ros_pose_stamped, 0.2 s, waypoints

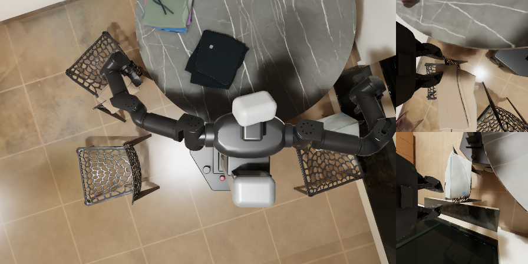R 118 -659 118, -34 -21 -92, 40 -91 6, 37. L 358 608 20, 4 4 -100, -65 76 0, 38. Camera 37 180 2004, -2 2 -100, 0 -100 -2
right_pose: {position: {x: 0.1177, y: -0.6591, z: 0.1183}, orientation: {x: 0.959, y: 0.195, z: -0.192, w: 0.071}}
right_gripper: {position: 0.0374}
left_pose: {position: {x: 0.3578, y: 0.6078, z: 0.0199}, orientation: {x: -0.347, y: 0.937, z: 0.010, w: 0.023}}
left_gripper: {position: 0.0375}

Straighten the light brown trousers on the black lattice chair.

right_pose: {position: {x: 0.1176, y: -0.6591, z: 0.1182}, orientation: {x: 0.959, y: 0.195, z: -0.192, w: 0.071}}
right_gripper: {position: 0.0376}
left_pose: {position: {x: 0.3563, y: 0.6058, z: 0.0171}, orientation: {x: -0.349, y: 0.937, z: 0.010, w: 0.024}}
left_gripper: {position: 0.0378}
